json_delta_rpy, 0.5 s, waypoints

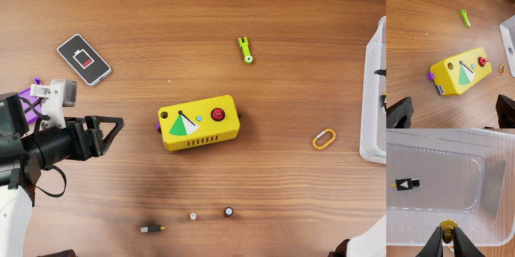R 315 -377 146, -12 -26 -96, -99 9 10, 9. L 271 179 170, 53 -63 -56, -23 -75 63, 69. Camera 19 35 906, 31 -2 -95, -1 -100 1

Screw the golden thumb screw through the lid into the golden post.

{"right": {"position": {"x": 5.4, "y": 78.4, "z": 26.4}, "rotation": {"roll": 17.6, "pitch": -4.4, "yaw": 1.2}, "grip": 0.00}, "left": {"position": {"x": 7.9, "y": -26.3, "z": 11.8}, "rotation": {"roll": -14.7, "pitch": 9.4, "yaw": 1.2}, "grip": 0.67}}
